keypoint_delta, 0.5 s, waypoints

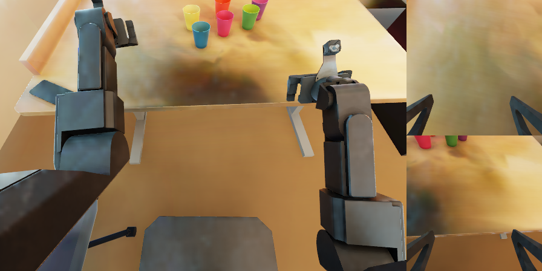R 299 374 385, 9 54 84, 99 -14 -2, 99. L -283 363 552, -17 71 68, 97 0 25, 99. Base. Camera 508, 0 87 49, 100 0 0

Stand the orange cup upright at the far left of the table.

L500500500500501500500500500 B523493489
